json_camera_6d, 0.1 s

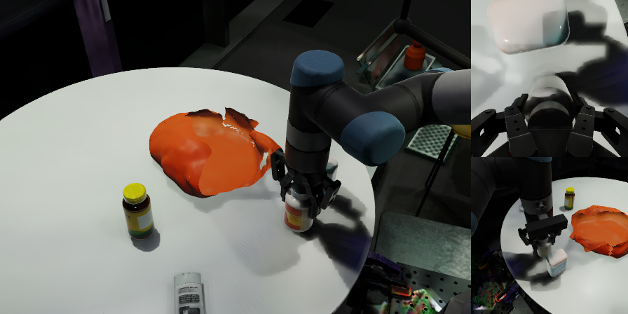R 121 84 935, 0 75 66, 74 45 -50, 53. Camera 736, 0 -75 -66
{"arm": {"position": [0.121, 0.084, 0.935], "rotation": [0.669, -0.490, 0.558, 0.743, 0.446, -0.499], "gripper": 0.053}}

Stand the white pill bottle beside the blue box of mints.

{"arm": {"position": [0.121, 0.084, 0.935], "rotation": [0.669, -0.490, 0.558, 0.743, 0.446, -0.499], "gripper": 0.085}}
